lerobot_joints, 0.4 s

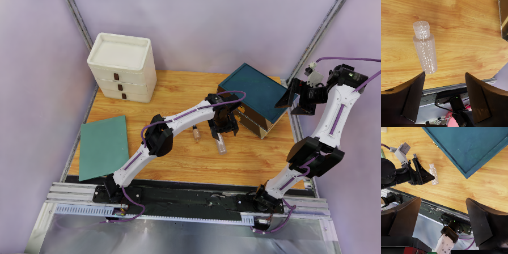R joints -27 99 116 -92 -38 -19, 313 -359 302, 45 45 -77, 6 -88 -48, 85. L joints -54 144 138 -66 3 -69, 287 -160 94, 14 -29 -95, 23 -92 31, 70. Camera -182 6 949, 51 1 -86, 5 -100 3
{"right_j1.pos": -27.1, "right_j2.pos": 99.3, "right_j3.pos": 115.9, "right_j4.pos": -92.4, "right_j5.pos": -37.7, "right_j6.pos": -18.8, "right_grip.pos": 100, "left_j1.pos": -53.7, "left_j2.pos": 143.7, "left_j3.pos": 138.2, "left_j4.pos": -66.2, "left_j5.pos": 3.0, "left_j6.pos": -68.9, "left_grip.pos": 82}

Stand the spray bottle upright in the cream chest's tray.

{"right_j1.pos": -27.1, "right_j2.pos": 99.3, "right_j3.pos": 115.9, "right_j4.pos": -92.4, "right_j5.pos": -37.7, "right_j6.pos": -18.8, "right_grip.pos": 100, "left_j1.pos": -53.8, "left_j2.pos": 145.4, "left_j3.pos": 138.8, "left_j4.pos": -72.1, "left_j5.pos": 2.4, "left_j6.pos": -69.0, "left_grip.pos": 82}
